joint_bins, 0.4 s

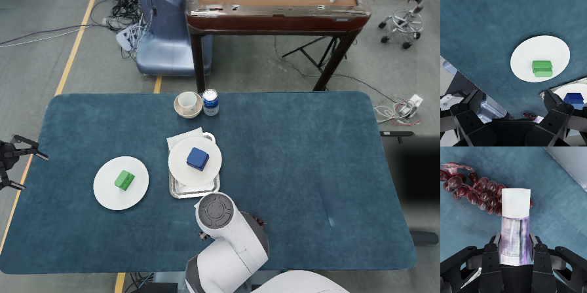R joints 51 -4 -14 -159 -3 155 131, 308 -19 96, 0 -1 -100, -68 73 -1, 33. L joints 13 17 27 -106 -19 92 -64, 429 507 241, -21 -46 -86, 91 -42 0, 85. Camera 247 -27 884, 39 1 -92, 2 -100 0

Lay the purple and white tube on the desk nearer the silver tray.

142 144 142 146 136 125 123 0 128 128 128 128 128 128 128 255
